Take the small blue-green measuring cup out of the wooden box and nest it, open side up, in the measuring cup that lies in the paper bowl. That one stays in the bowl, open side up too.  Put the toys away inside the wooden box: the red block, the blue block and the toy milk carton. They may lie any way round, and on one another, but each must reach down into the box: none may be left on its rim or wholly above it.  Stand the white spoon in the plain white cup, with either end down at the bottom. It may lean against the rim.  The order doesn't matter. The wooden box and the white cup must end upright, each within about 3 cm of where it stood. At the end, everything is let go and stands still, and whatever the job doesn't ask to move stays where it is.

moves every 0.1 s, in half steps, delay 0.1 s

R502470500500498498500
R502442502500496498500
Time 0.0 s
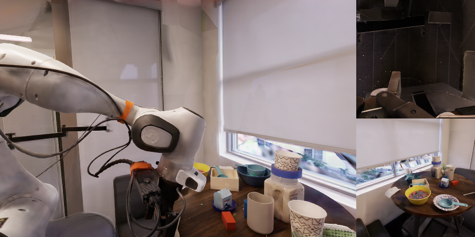C503 R480587365466594503457481588086e389488346

R516424520503488492494
R527418538504480488494
R541432558506474485491
R548448569506472485500
R553466575508472487492
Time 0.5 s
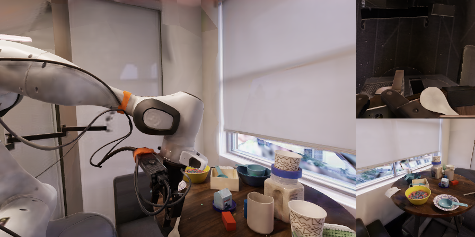C503 R485576371473596501447484583076e389488346

R561480578510472487495
R568488581512472487492
R572492582512472487500
R572492582512474487491
R572492584512474487500
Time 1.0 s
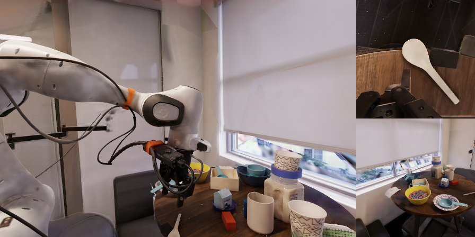C503 R495574385482598502432486572067e394488348

R572490584512472487492
R572490584512472487500
R572490584514472488492
R572490584514472488500
R574490584516472488492
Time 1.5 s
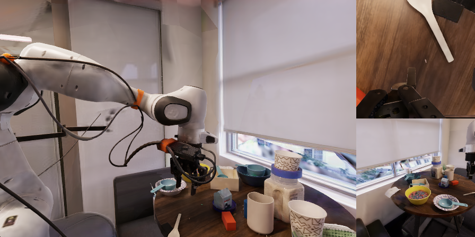C503 R507573399491599506420489559054e402487353

R574490586516474488500
R574492586516474488492
R574492586515472490500
R574492586515472490493
R574490586515472490500
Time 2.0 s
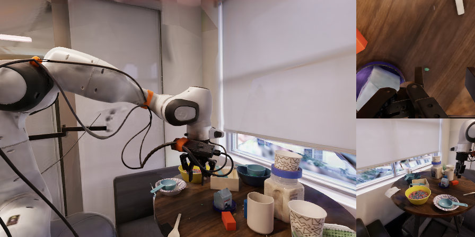C503 R518572414497599514411491544045e410488358

R576490586515474490492
R575492588515474490495
R575492588517472490495
R575492588517472490500
R575492588517472492500
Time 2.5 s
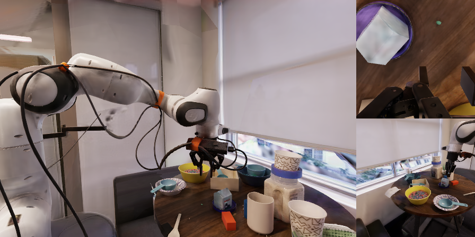C503 R529571428500597523405494529036e420490365

R575492588517474492500
R577492591517474492500
R579492591519474492500
R579492591519472492500
R579492589519472492500
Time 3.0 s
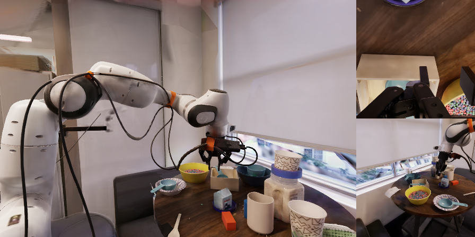C503 R540570443501594533401496514036e431494372

R576492582519474494500
R567492571517478496500
R559492560514480498500
R541492542512484500500
R534492535510486501500
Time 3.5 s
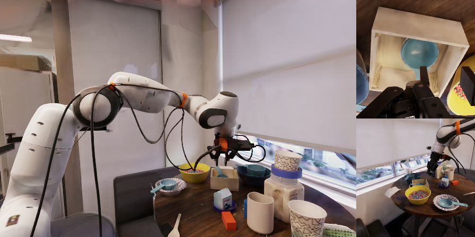C503 R551570455500591540400500502036e441501379

R528490530510488501500
R526490530510488501500
R523492527510488501500
R521492525508490501500
R519494523508490503500
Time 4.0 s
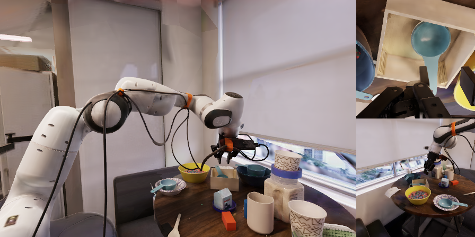C503 R554569459499590543400500497036e446505381

R519494523508490503500
R519494523508490501500
R516494518508492501500
R510494513506494503500
R505494509506494503500
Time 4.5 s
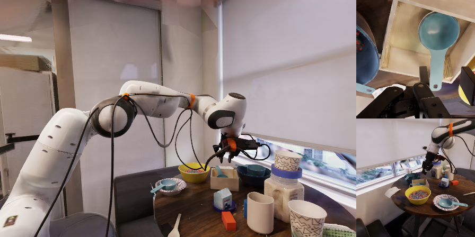C503 R557569462498589545400501494036e448507382

R503494504506496503500
R503494504506496503500
R503494504506496503500
R504496502
R504498502
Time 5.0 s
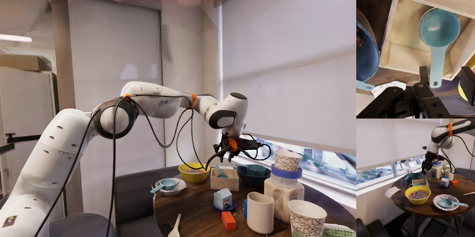C503 R557568463496588547400500493036e450508382

hold
hold
hold
hold
hold
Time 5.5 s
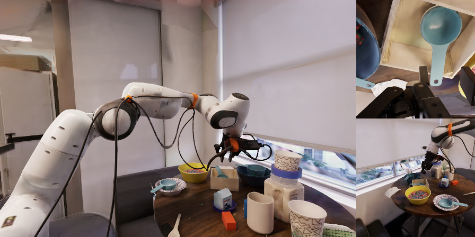C503 R557568463496588547400499492036e451509383

hold
R494510517
R489520535
R485530551498498500500
R486538561
R492546561
R497552556
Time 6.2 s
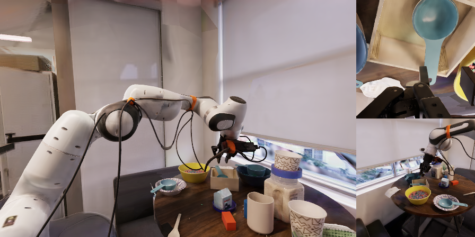C503 R554573471493588547401498489036e451511385

R502558545499506496500
R506560531499506496500
R506546519498506498500
R503538510498506498500
R501528508498506498500
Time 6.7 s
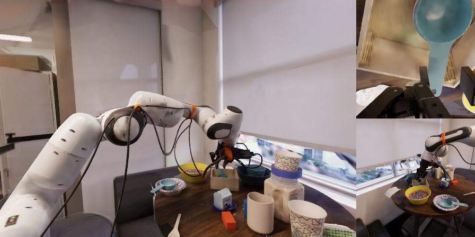C503 R554582476493588547401498489036e453514388

R501522508499506496500
R499520508501504496500
R497522508
R497522508
R497522506
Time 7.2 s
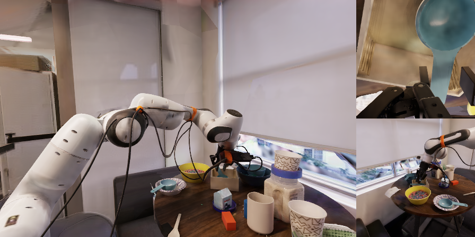C503 R554585477493588547401498489036e454515389

R497522506
R497522506
R497522506
R497520506
R497520506
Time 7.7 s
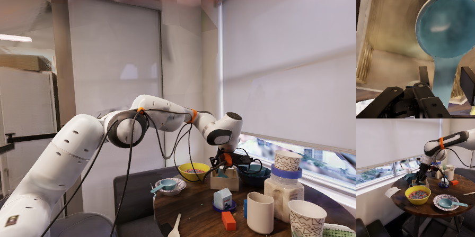C503 R554588478493588547401498490036e454516389

R497516506
R497514506
R497510506
R498508504
R498506504
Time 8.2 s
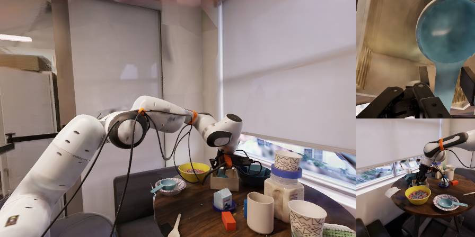C503 R554590479493588547401498490036e454516389

R498506502
R498506502
R496506501
R494502499
R495498495
R497494494
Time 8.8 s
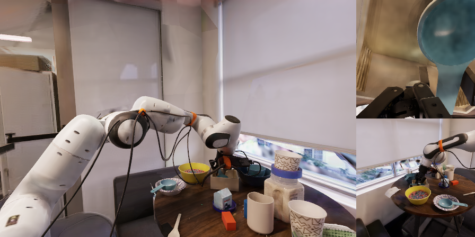C503 R554592480495588547400500490036e454516390

R497492492
R499494494
R499498496
hold
hold
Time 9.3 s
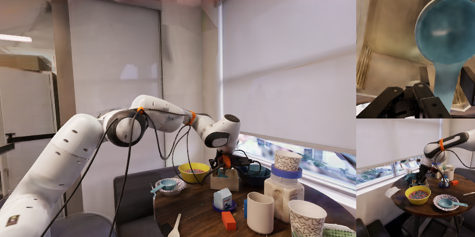C503 R554590479496588547400500491036e453515389

hold
R500500502498500500463
R502500502500500500463
R502500500500500500466
R502500500500500500475
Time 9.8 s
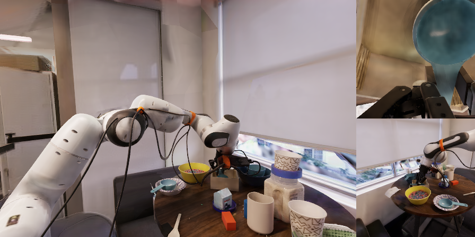C503 R553591479495588547400500491021e453515390

R502500500500500500479
R502500500500500500479
R502500500500500500479
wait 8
R502472498
R502444498
R499418490498502502490
R494404481496506503490
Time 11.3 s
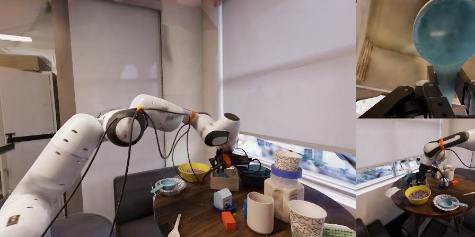C503 R554586479496588548400501490021e452514389

R471412474494510503490
R451424472490512503490
R427444474488514502490
R407458474488514502490
R394470474486514502490
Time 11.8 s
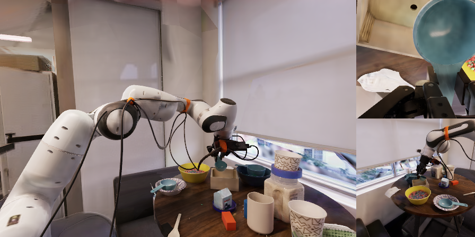C503 R548571478498588547400500495021e446507386

R393476472488516500490
R393484470488518498490
R393492470488518498490
R391502468488518498490
R391510468488518498490
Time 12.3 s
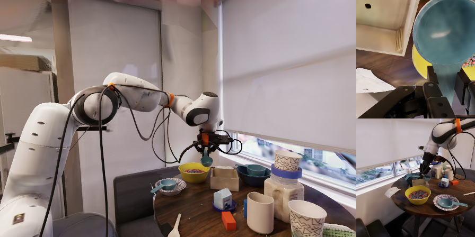C503 R531566477500591542400498503021e433497381

R391516468488518498490
R393522470490516499490
R395526472490516497490
R397528473490516497490
R396530475490516497490
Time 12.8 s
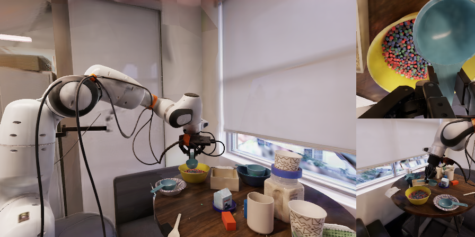C503 R513570474502593537401498511021e421491374

R398532477492516497490
R406532478492516497490
R416528477493514495490
R430524479493512495490
R452514482495510495490
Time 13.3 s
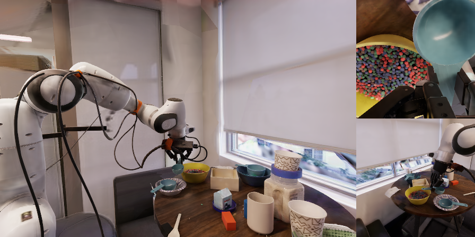C503 R498576473504594533402497519021e413489369

R462512485497508496490
R467510488497508496490
R469510490497506496490
R471508492497506496490
R473506492497506496490
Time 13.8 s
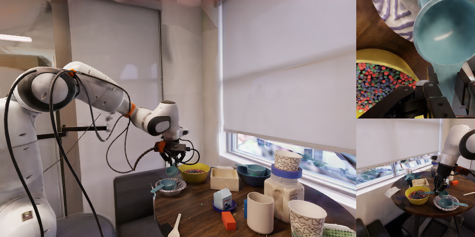C503 R492578471504595532402497522021e410488366

R475506491497506494490
R477506491497506494490
R477506493497506494490
R481502493497504496490
R487498494499504496490
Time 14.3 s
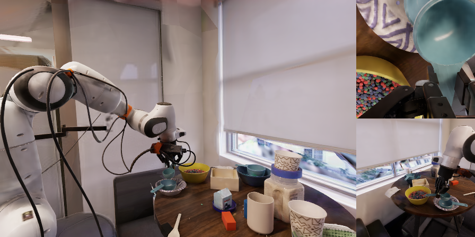C503 R489580471505595531403497524021e408488365

R491496495499502496490
R493496495499502494490
R493496495499502494490
R493498495
R493498495
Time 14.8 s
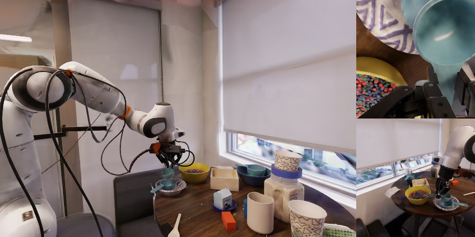C503 R488580471506595531403499524021e408488365

R495498495
hold
hold
hold
hold
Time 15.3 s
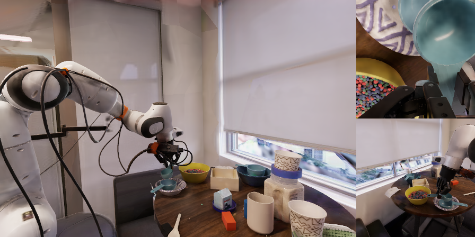C503 R487579470508595530403500524021e406487364

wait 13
R506518503
R508532503
R506532501
R504536499
R502534498
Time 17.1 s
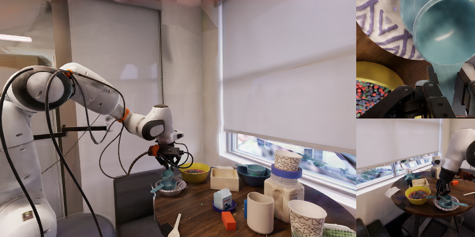C503 R488584471508595530403500525021e408488365

R501530496
R499526496
R496522498
R496520498
R496518498
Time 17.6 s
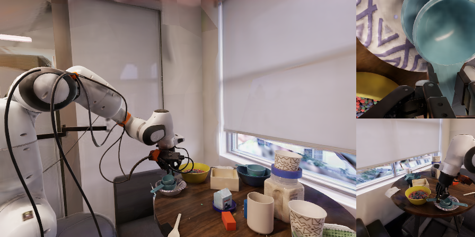C503 R489589471508595529403500526021e410488367

R496516498
R494516497
R494512499
R494508499
R494504499
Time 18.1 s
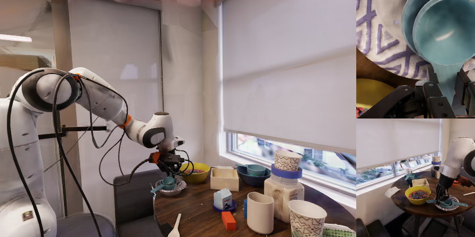C503 R489591470508595529403501526021e410488368

R494504499
R494502499502496502514
R494502499502498502513
R494500501502498502513
R496500499502500502507
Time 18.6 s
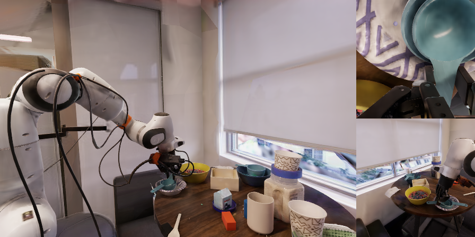C503 R489591470508595530403500525034e410488368

hold
hold
hold
hold
hold
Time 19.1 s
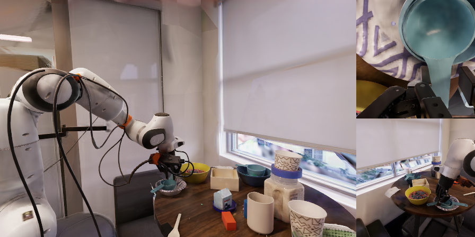C503 R489592470507595530403499525033e410488367

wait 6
R500468498500502500500
R501440496500504500500
R517424480502512498507
R531420464502522500507
R548436444502528500510
R557454431502530500500
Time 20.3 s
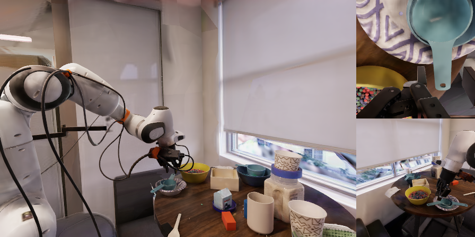C503 R492581467510594533405499531040e407487363

R564470426500530500509
R562484423500532500506
R560490423498532498510
R560492423498532498505
R562490423501532496510
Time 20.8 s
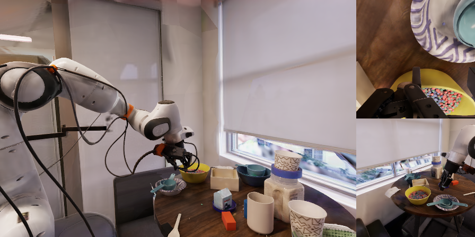C503 R504576454516593534412498548054e404487359

R566490424501532494506
R566490424501532494509
R566490424501532494505
R566490424501532494509
R566490424499530494505
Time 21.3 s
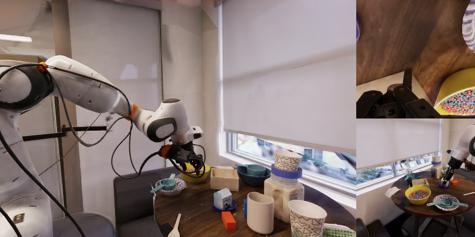C503 R516574440524591533423497564065e404487357

R566490426499530494500
R568488426499532494500
R568490426499532494500
R570492428499532494500
R553494450499522494500
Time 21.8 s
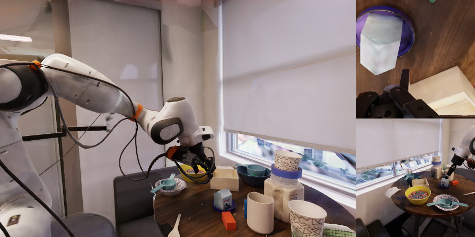C503 R528572426532590530436498577069e404487356

R550500458499520496500
R549506464499520496500
R551510464497520496500
R546512472497516496500
R539522483496512498500
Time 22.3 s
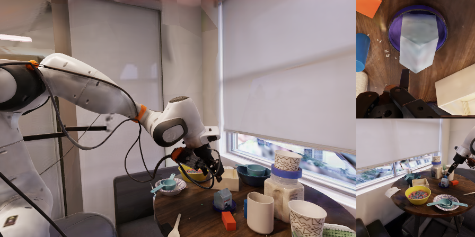C503 R534572418537589528444498583069e405487356

R534526490496510498500
R531528494496510498500
R529528496496508498500
R525528495494508499500
R525526495494506499500
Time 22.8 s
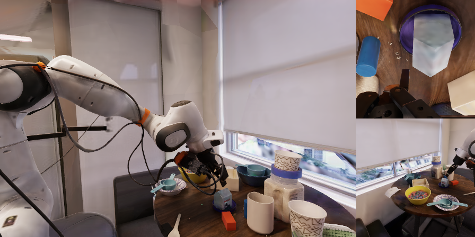C503 R537576417539588526448498585069e407487357

R525524495494506497500
R525522495496506498500
R521518497496506498500
R516514498496504499500
R514508498
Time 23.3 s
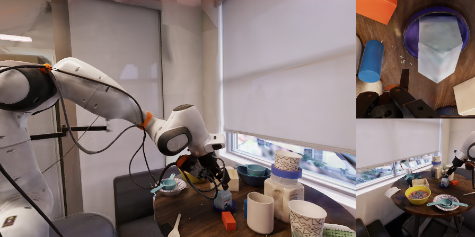C503 R539578416540588526449498586069e409487358

R514506500
R514506500
R514506500
R514504500
R512502500
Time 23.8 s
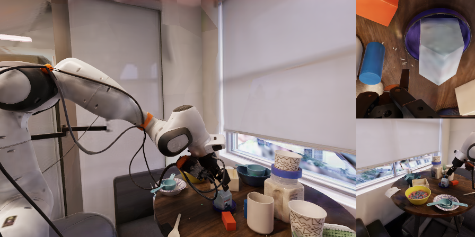C503 R539579416540588524450499586069e410487358

R510500501
R508498501
R504498501
hold
hold
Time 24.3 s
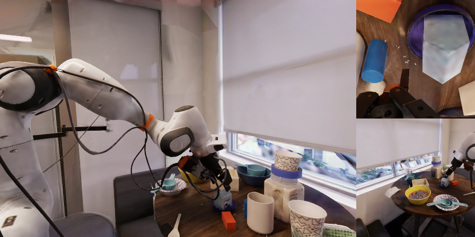C503 R541579416540588524450500587069e411488359

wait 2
R501512508500502500500
R506524517500504500500
R509538521
R511548524
R508538519
